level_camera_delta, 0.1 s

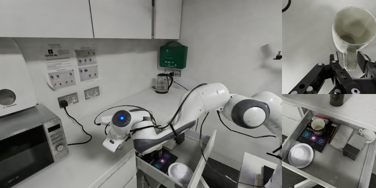R -145 539 634, -20 80 56, 95 1 32, 40. Camera 612, -1 36 93, 100 2 0

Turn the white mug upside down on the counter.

R504497495531500509501
